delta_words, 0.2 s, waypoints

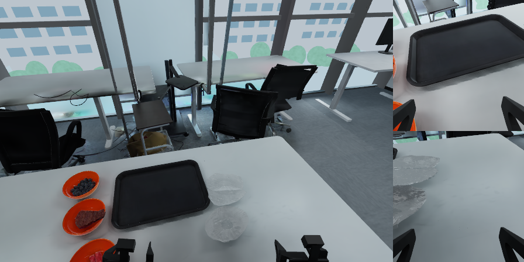R 294 636 287, -1 38 92, 100 3 0, 89. L -192 637 283, -2 35 94, 99 11 -1, 89. Base. Camera 774, 0 58 81, 100 0 0

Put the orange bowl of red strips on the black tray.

R right 0 tipaway 0 L left 17 down 3 near 11 tipaway 1 cw 3 tipleft 12 close 7 B500500500
